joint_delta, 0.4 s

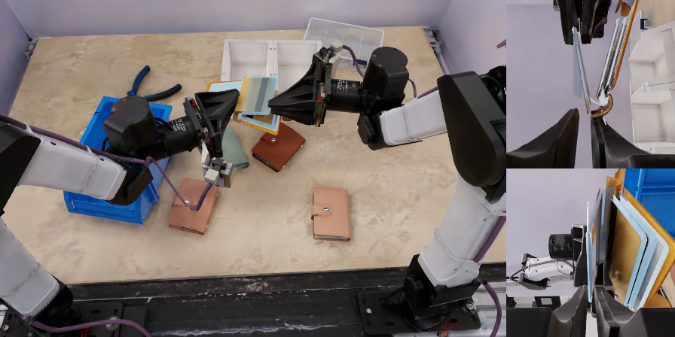R joints 10 105 44 60 -70 90, 325 -74 200, 18 98 0, -2 0 -100, 6. L joints -33 98 33 65 35 91, 340 2 195, 38 -93 0, -1 0 -100, 10. Camera -119 -15 702, 53 -2 -85, -4 -100 0

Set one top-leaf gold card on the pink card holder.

R500500500500500500494 L511506482533507470501
